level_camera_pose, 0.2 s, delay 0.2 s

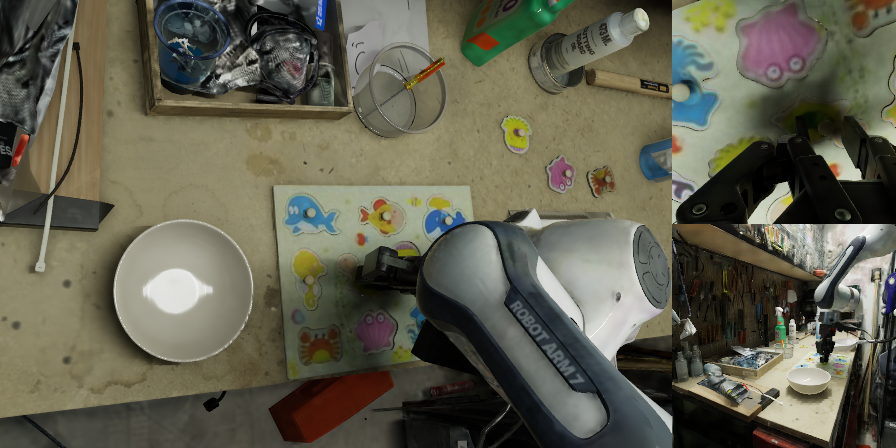R 427 688 68, -16 99 3, -96 -16 23, 32. Camera 715, 47 87 16, 88 -48 0
R607672267484599503404484523032

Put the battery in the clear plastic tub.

R613663267485599502404484523032
